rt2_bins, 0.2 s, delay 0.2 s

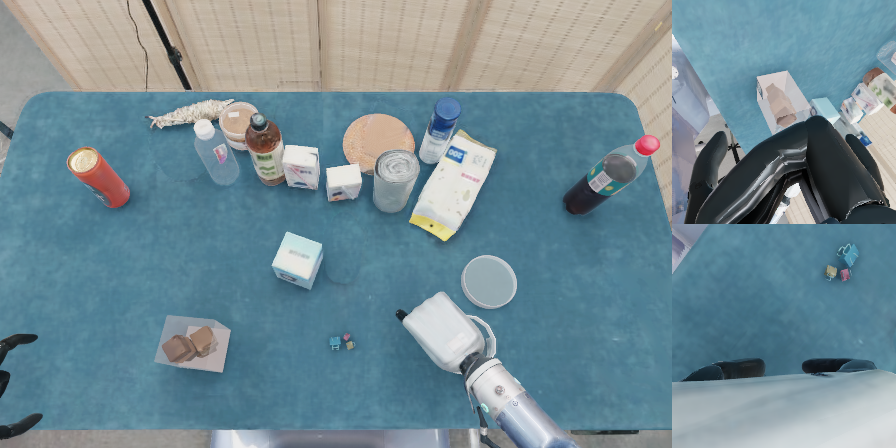R 339 -142 84, -7 22 -97, 75 65 10, 30, tips -10 97 112, -24 124 138, -27 79 86, -39 82 70, -56 79 65. L 243 406 205, 37 -54 -76, 91 5 41, 98, tips 14 74 134, 26 160 137, 30 80 88, 41 83 68, 58 79 64. Camera 235 -11 846, 36 2 -93, 4 -100 0

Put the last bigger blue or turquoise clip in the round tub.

0 127 148 120 126 143 106 156 128 128 128 128 129 128 128 128 128 128 128 128 128 128 128 128 128 128 128 128 128 1 128 128 128 128 128 128 128 128 128 128 128 128 128 128 128
